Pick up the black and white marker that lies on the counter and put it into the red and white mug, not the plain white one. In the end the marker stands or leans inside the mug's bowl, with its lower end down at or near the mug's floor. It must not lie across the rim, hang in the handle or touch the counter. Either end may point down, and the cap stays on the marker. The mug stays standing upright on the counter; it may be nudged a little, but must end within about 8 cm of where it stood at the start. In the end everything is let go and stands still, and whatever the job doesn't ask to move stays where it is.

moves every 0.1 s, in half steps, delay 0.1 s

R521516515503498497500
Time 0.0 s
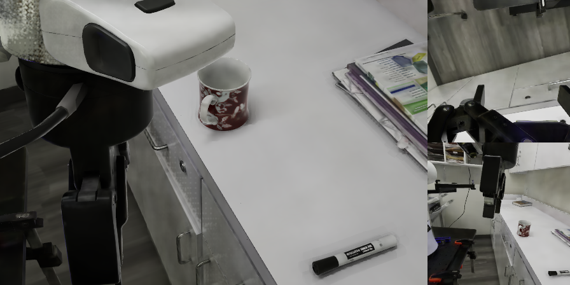C545 R480586304498598478490521597088e368483322

R542532531506494493500
R545534534506494493500
R555544544508494494500
R562548548510494492500
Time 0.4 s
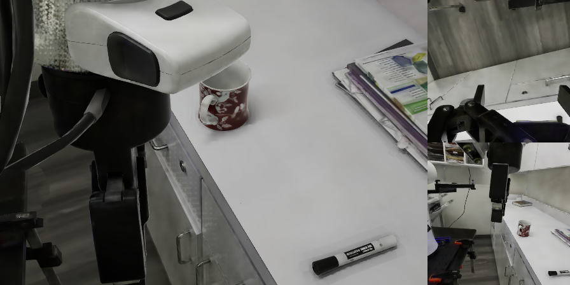C545 R485589307501598479488521597088e371483322

R571552554513492491500
R560542543510494492500
R561542544510494492500
R569542546510494492500
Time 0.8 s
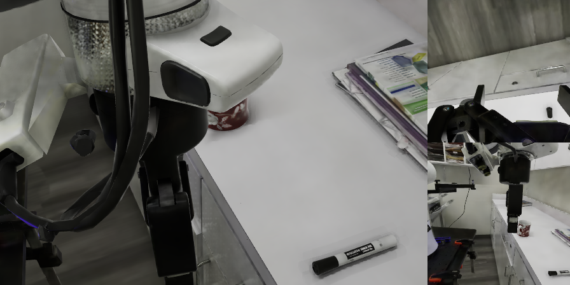C545 R492597314506598484484517597088e380481322

R578544550511494490500
R568536541510494492500
R568540541510494492500
R574542543510492492500
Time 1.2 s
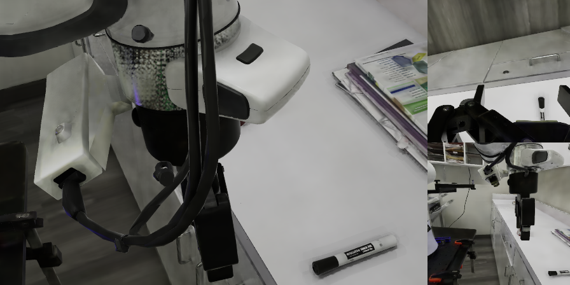C545 R500603320511599488482514597088e390480322

R579548548511490490500
R567540539508492494500
R569544539508492494500
R574546543510490492500
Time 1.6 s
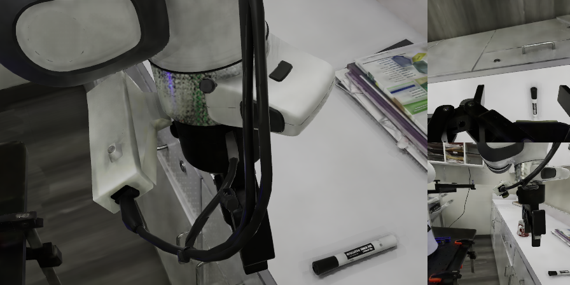C545 R508610326515599492479511597088e401481324

R581550546511488490500
R569542539508490492500
R571546540508490492500
R574548543509490490500
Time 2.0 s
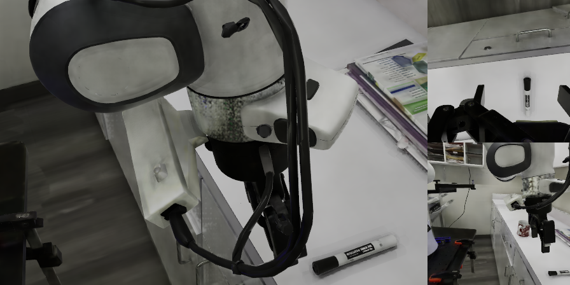C545 R516617332519598497475507597088e412483325

R579554548509490488500
R567546539508492492500
R569550539508490492500
R573552540509490490500
